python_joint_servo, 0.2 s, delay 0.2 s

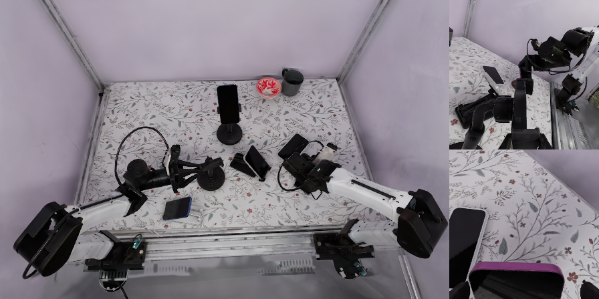R joints 43 79 47 -51 48 76, 255 -334 113, 57 -49 -66, -62 -78 5, 94. L joints -35 79 24 52 43 -23, 221 98 201, 19 -98 -3, -89 -19 41, 24. Camera -107 32 971, 46 -3 -89, -4 -100 1
right.servo_j([0.746, 1.382, 0.823, -0.886, 0.835, 1.332])
right.gripper.move(0.094)
left.servo_j([-0.617, 1.380, 0.418, 0.911, 0.751, -0.398])
left.gripper.move(0.024)

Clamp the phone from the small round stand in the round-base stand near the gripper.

right.servo_j([0.713, 1.383, 0.801, -0.791, 0.828, 1.269])
left.gripper.move(0.000)
